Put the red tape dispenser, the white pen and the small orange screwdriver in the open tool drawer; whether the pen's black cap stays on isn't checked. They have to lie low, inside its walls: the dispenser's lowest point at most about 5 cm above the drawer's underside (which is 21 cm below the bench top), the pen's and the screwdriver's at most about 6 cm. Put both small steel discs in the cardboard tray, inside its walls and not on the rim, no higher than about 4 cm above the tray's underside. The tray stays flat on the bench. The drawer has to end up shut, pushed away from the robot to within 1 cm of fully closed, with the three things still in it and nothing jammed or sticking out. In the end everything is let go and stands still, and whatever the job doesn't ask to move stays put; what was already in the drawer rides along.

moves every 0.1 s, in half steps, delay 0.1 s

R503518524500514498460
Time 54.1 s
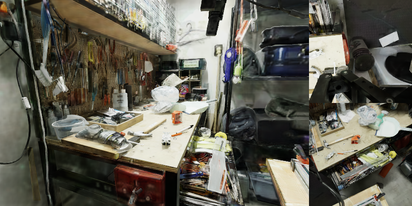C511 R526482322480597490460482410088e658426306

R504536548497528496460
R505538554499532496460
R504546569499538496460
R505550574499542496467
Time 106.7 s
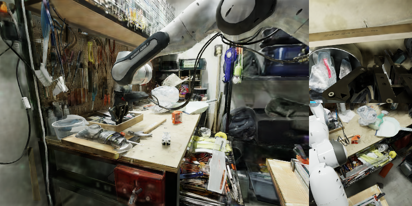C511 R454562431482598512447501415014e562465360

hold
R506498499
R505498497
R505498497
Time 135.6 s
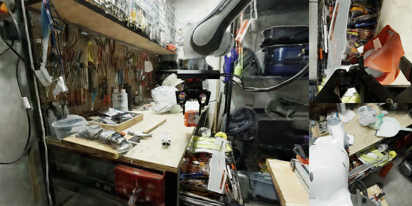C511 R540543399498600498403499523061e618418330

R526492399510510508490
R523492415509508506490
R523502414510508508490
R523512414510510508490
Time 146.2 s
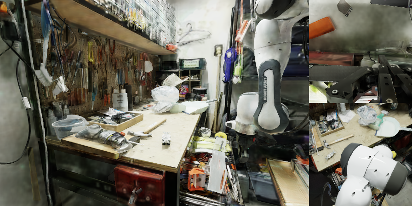C511 R604610413501600505464505407000e611444379

R500496502
R500494500
R498494498
R498494498
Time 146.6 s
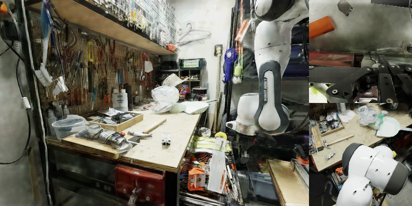C511 R605610414501600505464505407000e612444380

R498494498
R498494498
R500494498
R500494498
R502494498
R502496498
R502496498
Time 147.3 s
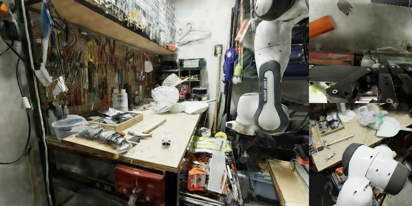C511 R604610414500600505464505407000e612444380

R501498496
R501498496
R503498493
R503500495
R501500496
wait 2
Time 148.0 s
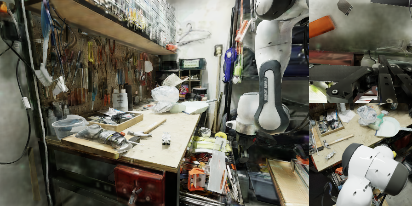C511 R604610413501600505464505407000e612444379

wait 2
R491500504
R479500508502502500500
R474500512
R470502514504502501500
R471502516506504501500
R469504519507504503500
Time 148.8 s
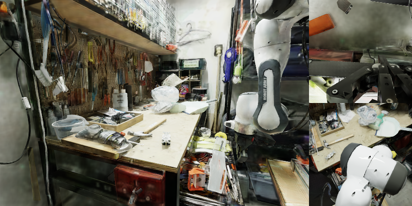C511 R601609413500600506466505406000e610443379

R466504523509504502500
R463506528511506504500
R454506532513506505500
R436506538516504509500
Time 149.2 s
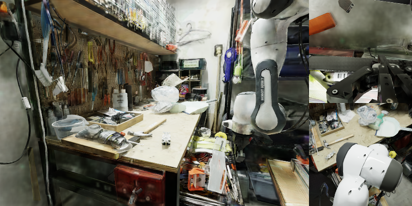C511 R600609414502600507465507407000e606444378

R414508547521502514500
R395508555524502517500
R380506560527500521500
R374506563527500521500
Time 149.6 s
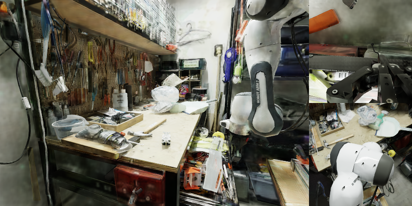C511 R594609416499599513463512408000e599445377

R372508563527498521500
R374508563527498521500
R378510564527498521500
R382510561525500521500
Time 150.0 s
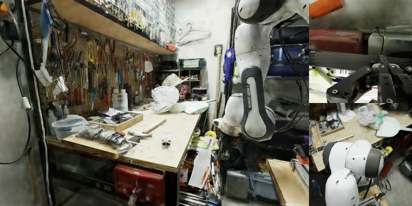C511 R581608421492597522463518409000e591449376

R386510560524500519500e440556506
R388510560524500519500e444556507
R388510560520498518500
R386510560518494517500
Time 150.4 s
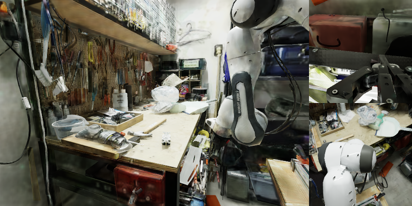C511 R569609426486595529460522411000e586452375

R392510559513494516500
R397510556511494512500
R416510548510498510500
R423510544508500509500
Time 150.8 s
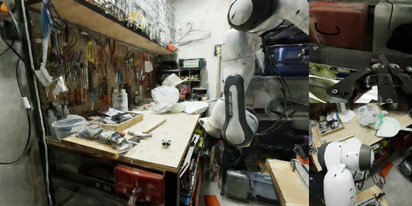C511 R560609430482593531462523410000e584454376

R433510540508500507500
R442512535506502507500
R444512534506502507500
R445512532506502507500
